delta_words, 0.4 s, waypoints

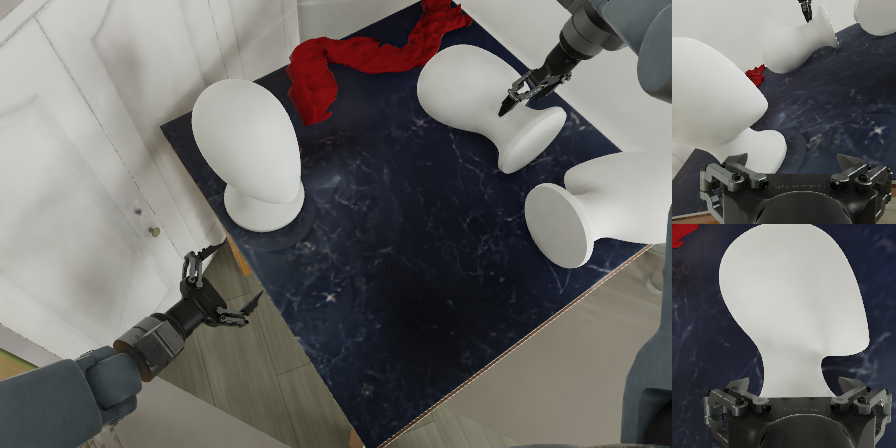R 353 813 692, -27 96 4, 81 20 55, 103. L -156 841 369, 52 39 76, 59 48 -65, 103. Camera 938, 0 88 47, 100 0 0

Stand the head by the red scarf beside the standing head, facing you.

R left 14 down 65 near 1 tipaway 0 L right 0 open 1
